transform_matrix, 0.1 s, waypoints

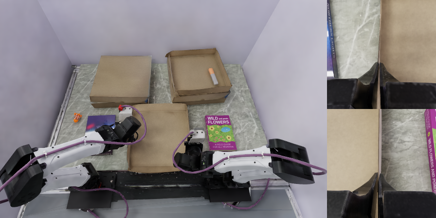R 170 -147 59, 91 -1 -42, 1 -100 3, 2. L 213 151 72, 66 -2 -75, 0 -100 3, 1. Camera -122 7 858, 51 -3 -86, -2 -100 2
right matrix: 0.422 0.006 0.907 0.170 0.034 -0.999 -0.009 -0.147 0.906 0.035 -0.422 0.059; gripper: 0.002
left matrix: 0.753 -0.001 0.658 0.213 0.019 -1.000 -0.024 0.151 0.658 0.030 -0.753 0.072; gripper: 0.001

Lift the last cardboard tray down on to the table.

right matrix: 0.427 0.007 0.904 0.171 0.010 -1.000 0.003 -0.140 0.904 0.008 -0.427 0.061; gripper: 0.000
left matrix: 0.764 -0.002 0.645 0.212 0.000 -1.000 -0.002 0.153 0.645 0.001 -0.764 0.058; gripper: 0.000
